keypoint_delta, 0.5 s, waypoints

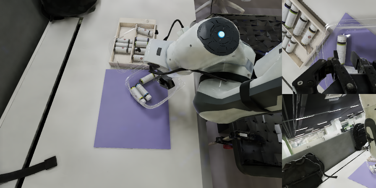R 48 502 339, -25 89 38, 47 45 -76, 33. Camera 566, 0 89 45, 100 0 0

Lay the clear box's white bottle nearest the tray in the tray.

R492531509503499502497497510
